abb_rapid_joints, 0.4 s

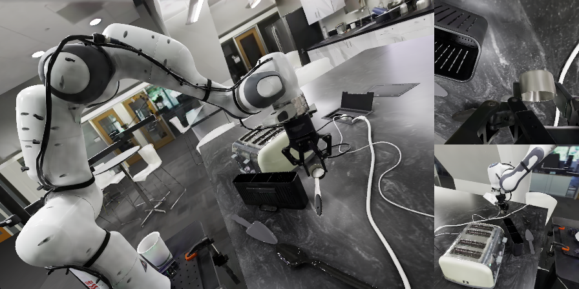R joints -2 28 1 -108 -15 128 135, 599 -48 134, -13 -19 -97, 80 -60 1, 42. Camera 326 -534 512, 12 95 -30, 84 -26 -48
MoveAbsJ [-1.8,28.3,1.1,-107.8,-15.4,127.6,135.1], vmax, fine, tool0;
g_MoveTo 41.9;

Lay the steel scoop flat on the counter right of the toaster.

MoveAbsJ [7.8,51.2,-3.5,-80.4,-24.0,111.3,140.4], vmax, fine, tool0;
g_MoveTo 1.8;
